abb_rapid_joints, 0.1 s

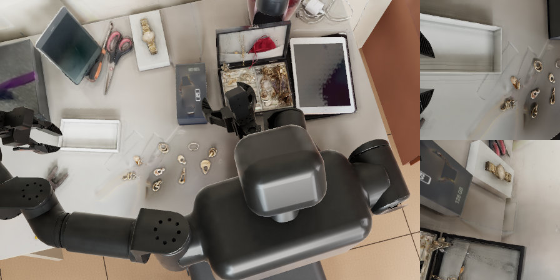R joints -1 -6 35 -144 -48 70 -67, 387 4 118, 85 14 -51, 17 -99 1, 94. L joints -80 65 -101 -39 50 -50 -103, 384 472 97, -21 -58 -79, -94 34 1, 33. Camera -98 178 1497, 25 -8 -97, -29 -96 0
T_ROB_R: MoveAbsJ [-0.5,-5.5,35.2,-143.9,-47.9,70.0,-66.6], vmax, fine, tool0;
T_ROB_R: g_MoveTo 94.4;
T_ROB_L: MoveAbsJ [-79.6,64.7,-100.7,-38.7,50.0,-49.7,-103.4], vmax, fine, tool0;
T_ROB_L: g_MoveTo 33.0;

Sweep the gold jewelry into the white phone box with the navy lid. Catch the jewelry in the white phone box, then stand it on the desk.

T_ROB_R: MoveAbsJ [-2.3,-4.1,40.3,-140.0,-48.0,65.8,-71.0], vmax, fine, tool0;
T_ROB_L: MoveAbsJ [-79.7,64.5,-100.6,-38.3,50.2,-49.8,-103.6], vmax, fine, tool0;
T_ROB_L: g_MoveTo 32.1;
